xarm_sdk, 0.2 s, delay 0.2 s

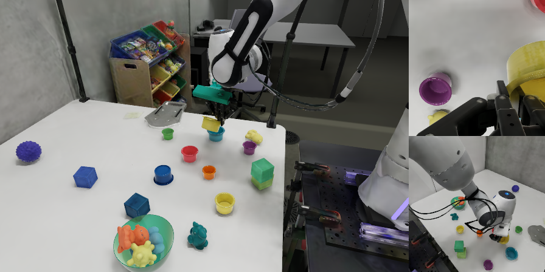R 502 -295 149, -1 -7 -100, 95 -30 1, 11. Camera 349 561 659, 21 -81 -55, -97 -25 0
arm.set_servo_cartesian([501.9, -294.8, 149.2, 179.5, 4.2, 72.3])
arm.set_gripper_position(104)

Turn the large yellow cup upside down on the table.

arm.set_servo_cartesian([428.6, -246.2, 116.3, 179.6, -34.8, 74.8])
arm.set_gripper_position(3)
